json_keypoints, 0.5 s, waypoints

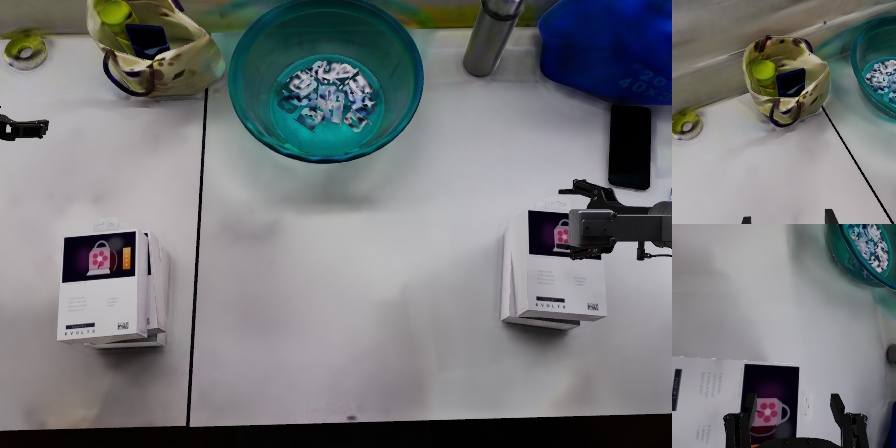R 419 -352 212, 34 44 -83, 93 -5 36, 70. L 569 435 274, 53 -21 -82, -37 -93 0, 70. Camera 147 -9 1021, 32 -1 -95, -2 -100 0
{"right": {"points": [378.0, -404.3, 311.2, 377.3, -349.2, 195.5, 461.5, -354.0, 227.9]}, "left": {"points": [505.3, 459.9, 372.3, 552.2, 392.7, 273.6, 585.5, 476.7, 273.6]}}

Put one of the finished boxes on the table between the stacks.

{"right": {"points": [323.0, -498.5, 299.2, 322.9, -449.5, 180.7, 407.4, -458.8, 211.3]}}
